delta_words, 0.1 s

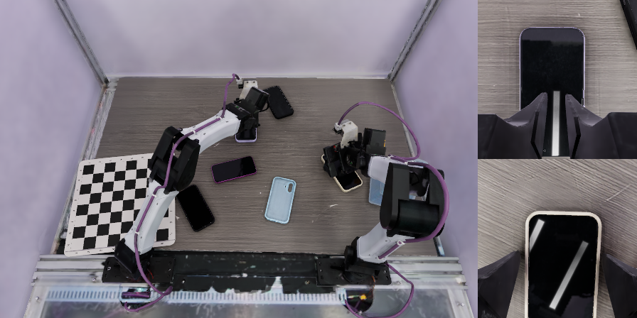R 307 936 522, -30 72 63, 91 1 42, 89. L 7 913 687, -1 68 74, 100 -1 1, 21. Camera 956, -2 87 50, 100 2 0

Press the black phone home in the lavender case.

R open 1 L left 4 down 15 near 5 tipnear 1 tipleft 1 close 1
